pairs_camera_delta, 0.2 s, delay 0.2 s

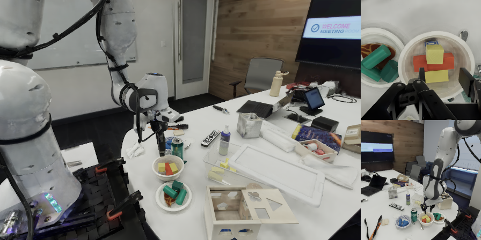R -87 142 794, 1 91 41, -23 -40 89, 50. Camera 636, 0 -89 -46

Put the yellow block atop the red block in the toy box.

position x=-3 y=+1 z=+1 rotation rx=-0.3 ry=-0.1 rz=+0.0 grip=-1
